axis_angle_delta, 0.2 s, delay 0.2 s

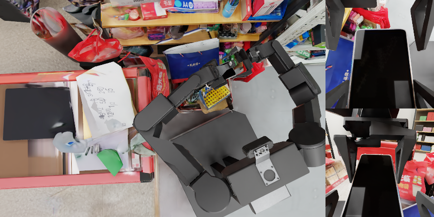R 411 -151 533, 0 100 -1, 100 0 0, 99. L 405 -93 528, 0 -52 -85, -100 -1 1, 78. Camera 289 255 1654, 7 -4 -100, -43 -90 0

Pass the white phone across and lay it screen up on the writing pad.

right position: -0.1 0.1 -0.4; rotation: -0.95 0.19 0.26 1.6; gripper: 10.0
left position: 0.3 -0.1 0.8; rotation: -0.76 -0.65 -0.06 1.4; gripper: 3.8
